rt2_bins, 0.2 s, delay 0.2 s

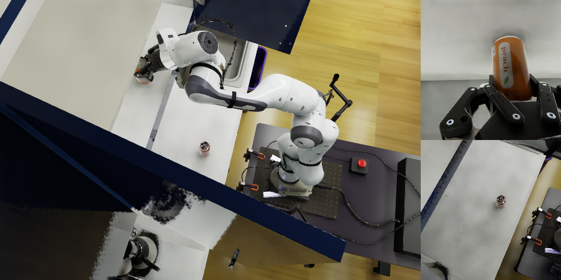R 678 -65 715, 76 -1 -66, 0 100 -1, 58. Camera 271 525 1711, 9 -36 -93, -97 -24 0

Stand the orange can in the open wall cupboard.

0 128 128 124 128 128 128 205
